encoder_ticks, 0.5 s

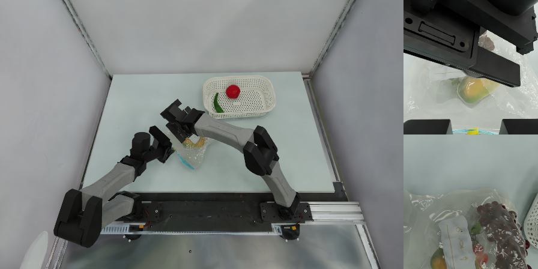R joints 57 126 112 -47 24 8, 327 80 108, 58 15 -80, 58 -76 28, 72. L joints -17 61 19 7 24 15, 253 168 68, 60 -60 -52, -70 -71 1, 11. Camera -177 1 955, 50 3 -87, 0 -100 -3
2696,3482,3321,1515,2316,2143,72,1853,2737,2266,2126,2317,2216,11

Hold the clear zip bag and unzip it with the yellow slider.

2692,3491,3310,1514,2296,2147,73,1938,2804,2304,2123,2388,2270,0
